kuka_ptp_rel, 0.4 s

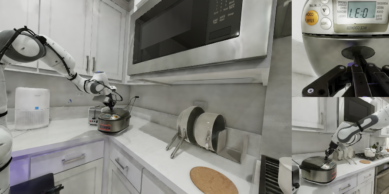R joints 14 -4 11 -123 7 152 -12, 588 284 223, 46 28 -85, -52 86 0, 0. Camera 136 -621 381, 69 72 -3, 72 -69 7

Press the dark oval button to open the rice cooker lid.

PTP_REL {A1 -0.01, A2 0.79, A3 0.07, A4 -0.84, A5 0.03, A6 1.64, A7 -0.13}
